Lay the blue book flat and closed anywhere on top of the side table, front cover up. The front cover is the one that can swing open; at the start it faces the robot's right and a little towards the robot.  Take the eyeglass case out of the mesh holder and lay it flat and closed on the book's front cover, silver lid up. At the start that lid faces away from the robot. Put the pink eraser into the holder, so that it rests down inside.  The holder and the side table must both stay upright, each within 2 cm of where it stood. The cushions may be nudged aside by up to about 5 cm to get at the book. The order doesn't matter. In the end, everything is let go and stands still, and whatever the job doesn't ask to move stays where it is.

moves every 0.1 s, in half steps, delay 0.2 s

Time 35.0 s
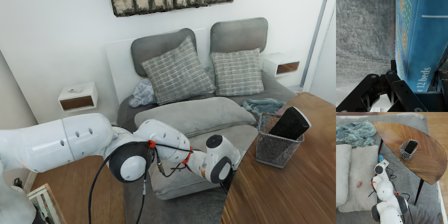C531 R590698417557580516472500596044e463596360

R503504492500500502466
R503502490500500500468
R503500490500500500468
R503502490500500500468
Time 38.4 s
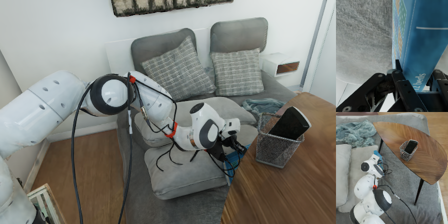C531 R580667424564576501466528590032e450562381

R420366503460500475490
R426362495460500475490
R435360484458502475490
R445358476458502473490
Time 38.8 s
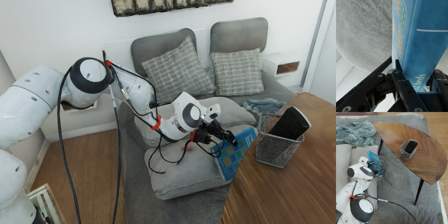C531 R568656433573568488465551578032e432557394

R452354473458502473490
R462346471460502473490
R468342470460500471490
R478330465458500471490
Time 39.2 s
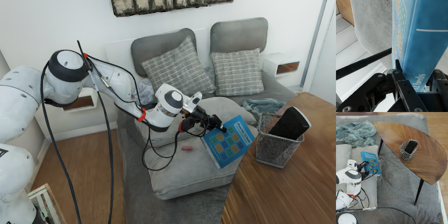C531 R557642439580555477468572561032e415555401

R493364455469502478490
R499360452467502480490
R507346448465500480490
R514368445473502482490
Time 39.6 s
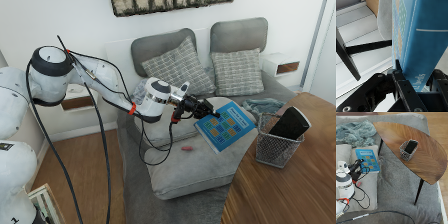C531 R551625442587540471475586545032e404553403

R511350447469502480490
R509338446465502480490
R509364446473504482490
R507350446471502480490
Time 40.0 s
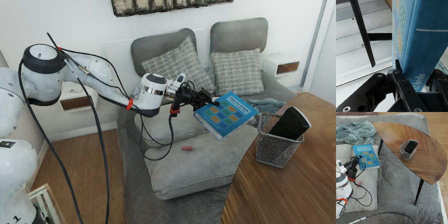C531 R551611443591528469481594530032e399552403

R507340446467502480490
R510366443473504482490
R508352442471502482490
R510386441479504487490
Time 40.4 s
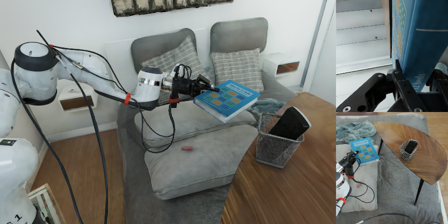C531 R550595444594516469488598514032e395550403

R510412439487506489490
R510438439494508494490
R512452437498508494490
R512454439500508494490
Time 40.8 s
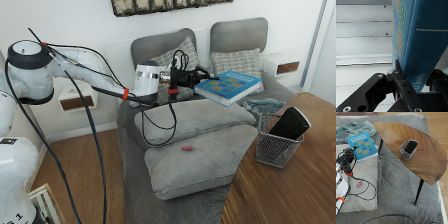C531 R550585445595508470493600503032e392549402

R512452439500508494490
R512458445502508496490
R505474460504506498490
R499492480506502502490
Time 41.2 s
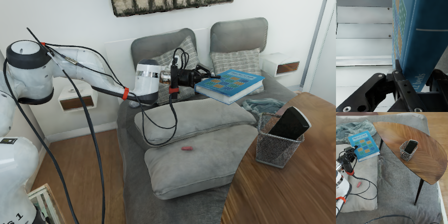C531 R551581441595505468496600501032e391549402

R494504496
R494506504
R497508508
R502508506
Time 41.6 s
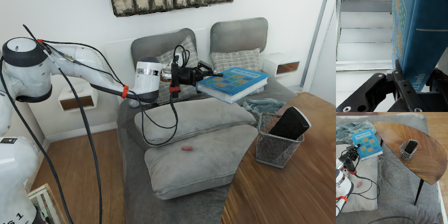C531 R551578436594504466497600502032e391547401

R504508504
R506506502
R506504502
R508502501
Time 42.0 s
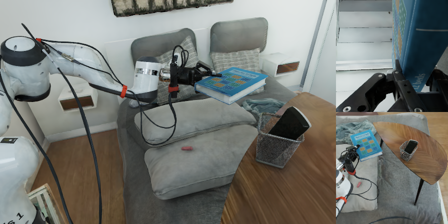C531 R550579437594505466496600503032e390546401

R508500503
R506500502
R504498504
R502498506
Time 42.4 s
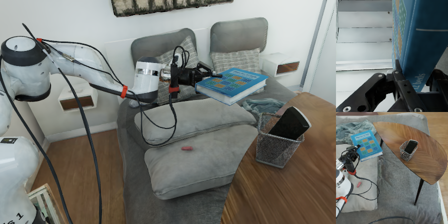C531 R551579436594506466495600503032e391546401

R500498506
R500498506
hold
hold
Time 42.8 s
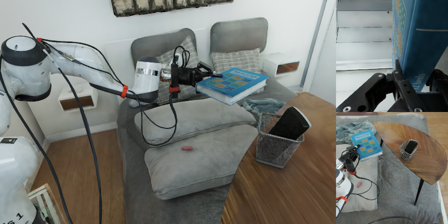C531 R551579437594506467495600504032e391545401

hold
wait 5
R523506481
R548512463498496498490
R565516452
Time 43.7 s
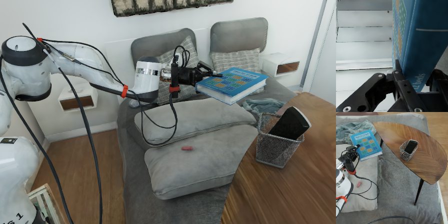C531 R551579437594506467495600504032e392546401

R578520443500492498490
R578520439500492496490
R572516446500492496490
R567512448500492494490
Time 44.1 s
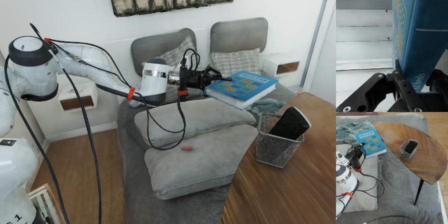C531 R560582430595507469493600504032e397546401

R567510450498490494490
R565506456499490492490
R569506454499490492490
R573506455499490492490
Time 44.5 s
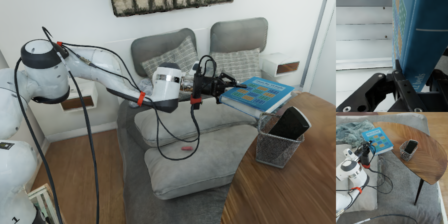C531 R571585421595509471492600504032e405550402

R573506459499490492490
R571510462499490492490
R564512470499490492490
R556512478499490492490
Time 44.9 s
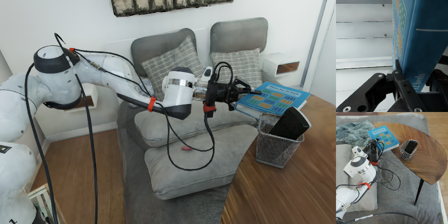C531 R582588412596509474492600504032e414555401

R541506491499492492490
R526510500499492492490
R513512509499494492490
R507512512499494492490
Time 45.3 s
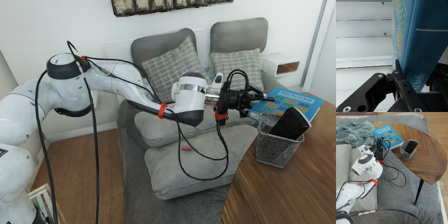C531 R590592406597508476492600504032e421561400

R503506512500494494490
R503504508500496494490e502522502
R504500506500496494490e502516500
R504500504500498494490
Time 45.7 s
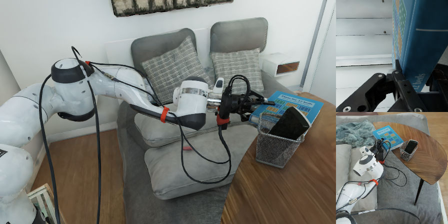C531 R591596406597508478493600503032e422565400

R504504502502498494490
R502508502
R502506500
R502504500
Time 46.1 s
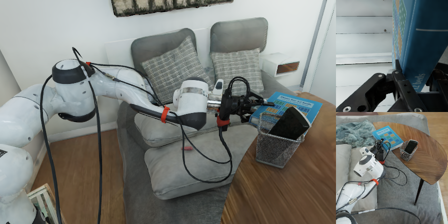C531 R591597407597507479493600503032e423566400

R502504500500500496522
R502504500498500496522
R502502500498500496522
R500504500500498498516
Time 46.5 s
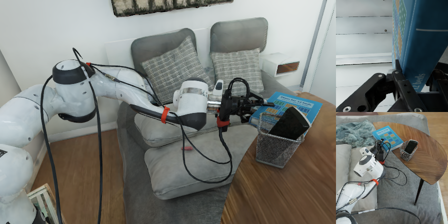C531 R591597407597507479494600504035e423566400

R498508500502498498507
R498512500
R496512502e500498500
R496508504e500492500
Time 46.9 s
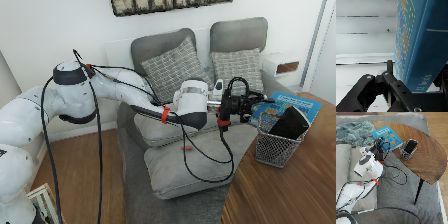C531 R592597407598504479496600503054e423568400

R496504504
R498500502
R498500502
hold
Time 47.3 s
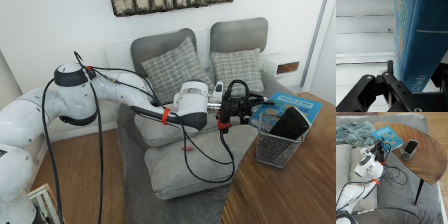C531 R592598407598504479497600503054e423569400

hold
hold
hold
R498504498
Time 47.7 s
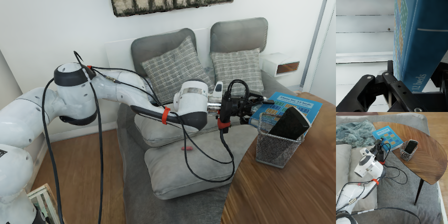C531 R591597407598504480497600503054e423568400

R498506498
R498506496
R500504494
R500502494
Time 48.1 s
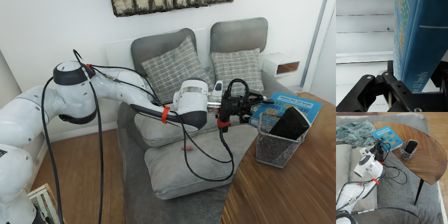C531 R591597408598505480496600504054e423567400

R500500494
R500498494
R500498496
hold
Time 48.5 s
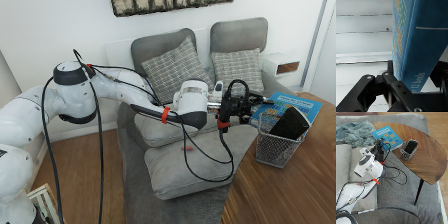C531 R591598408598505480496600504054e423567400

hold
hold
R470496506498502500534
R441496512498502500534
R441496512498502500531
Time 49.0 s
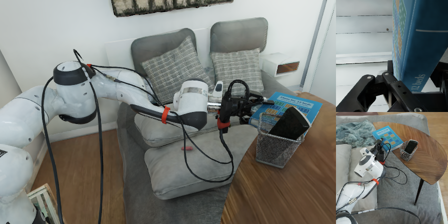C531 R591598407598505480496600504055e422567400

R423494515498500500522
R413492512498502500514
R434490504500502498505e435478514
R430460503500498506500
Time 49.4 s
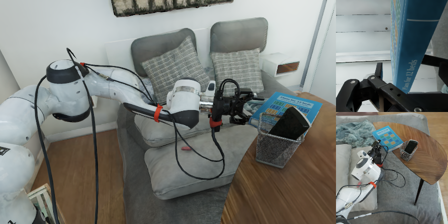C531 R583599410598506480495600503085e415566402

R426434503501496514500
R434410494502490528500
R443394486501484540500
R458398469503480548500
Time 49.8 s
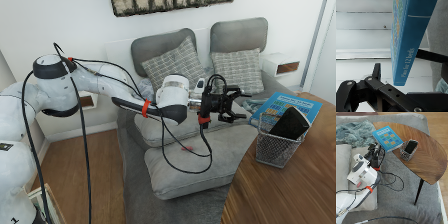C531 R574595413598508482492600500087e407559403

R471406460503480552500
R477416458503478554500
R478426467506476557500
R481430483513482543500
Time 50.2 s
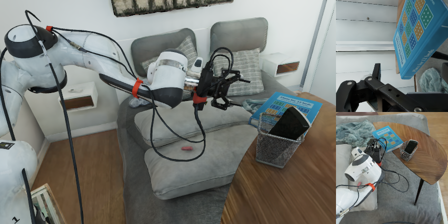C531 R568582409596527489472596495087e406535394

R479402485521484541500
R481396487524488530500
R480410473518488533500
R478448469510490529500
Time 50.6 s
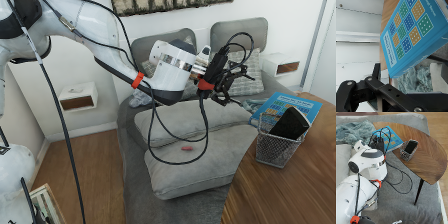C531 R568576406589546496454588489087e414510372

R479478459502490534500
R478506463498492530500
R485512455496492536500
R486524461496494530500
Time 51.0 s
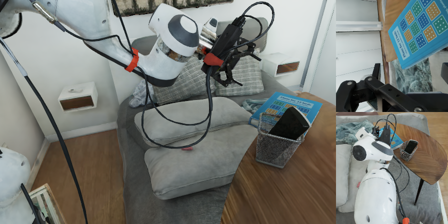C531 R567560403583556506445583490087e417498349

R492518443496490538500
R497510426495488544500
R506506410493486550500
R512500403493484550500
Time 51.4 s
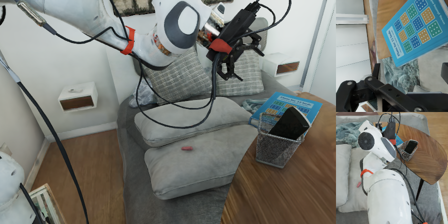C531 R566556398574567510435574486087e417496341

R515508421495486540500
R519518427496488538500
R523528427495488540500
R527532430495490540500
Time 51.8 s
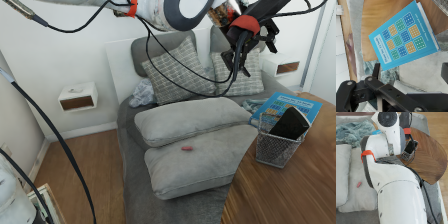C531 R566549384558580515423560477087e417495336

R537530424495490540500
R543532423495490540500
R547534429496490538500
R549546425494490538500
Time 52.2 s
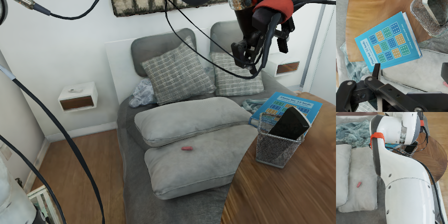C531 R565544371542589518416546470087e420496335

R547558425494490538500
R547566429494492536500
R545568451494494528500
R542572463496496524500
